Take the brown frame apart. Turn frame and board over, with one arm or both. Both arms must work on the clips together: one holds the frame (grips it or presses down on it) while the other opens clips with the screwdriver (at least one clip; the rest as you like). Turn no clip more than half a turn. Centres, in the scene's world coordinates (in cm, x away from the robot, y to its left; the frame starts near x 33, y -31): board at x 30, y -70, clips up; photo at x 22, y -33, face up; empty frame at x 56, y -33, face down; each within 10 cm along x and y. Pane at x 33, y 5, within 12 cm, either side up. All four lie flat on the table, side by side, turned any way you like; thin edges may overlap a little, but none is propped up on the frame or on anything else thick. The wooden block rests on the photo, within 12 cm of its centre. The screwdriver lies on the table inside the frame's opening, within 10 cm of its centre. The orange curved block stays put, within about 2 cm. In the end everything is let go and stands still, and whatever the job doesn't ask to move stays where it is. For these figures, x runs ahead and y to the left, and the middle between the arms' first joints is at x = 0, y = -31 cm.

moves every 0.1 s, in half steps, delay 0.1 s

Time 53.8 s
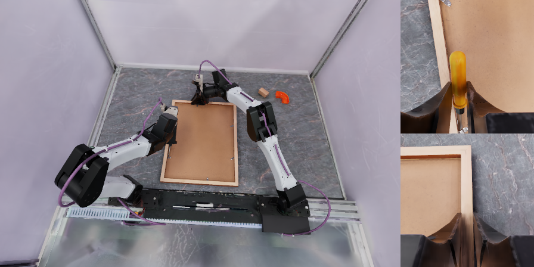C561 R487720421409540507509502600015 L467712367514572568598499482016

R500506494 L491522481490496505490
R500506494 L491522483490496505490
R500506494 L491520483490498505490
R500506494 L493520484492500504490
R500506494 L493518484490500505490
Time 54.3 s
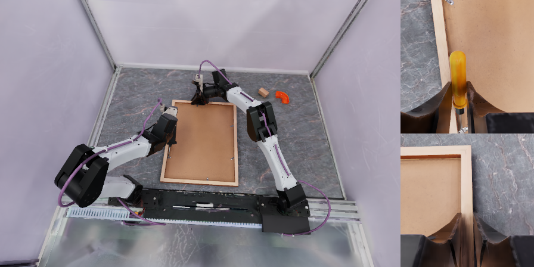C561 R487720421409540507509502600015 L466712367512572568599499484016

R500506494 L495518484492502504490
R500506494 L495516486492502504490
R500506494 L497516486492502504490
R500506494 L495514488492502504490
R500506494 L495514488492502504490
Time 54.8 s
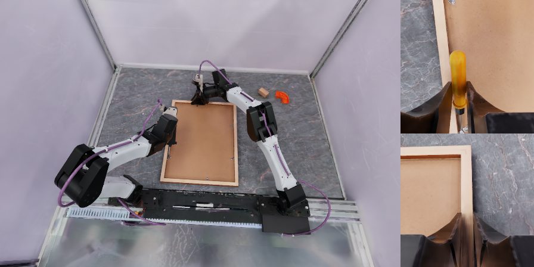C561 R487720421409540507509502600015 L466712366511572568599499485016

R500504494 L497512490494502502490
R500506494 L500504496
R500506494 L502494508
R500506494 L503488514506502500490
R500506494 L503486516508502500490
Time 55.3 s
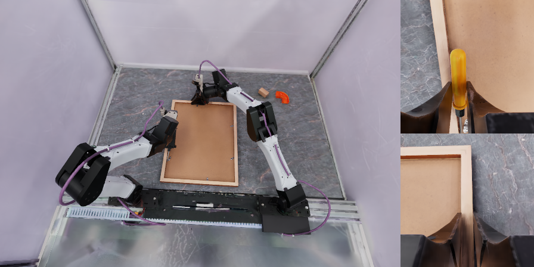C561 R487720421409540507509502600015 L465716363510577563599500484016

R500504494 L503486516508500500490
R500506494 L503486516508500500490
R500506494 L509486517508500500490
R500506494 L515488519508500500490
R500506494 L521488517508500500490
R500506494 L527486514508498498490
R500506494 L524484507508498496490
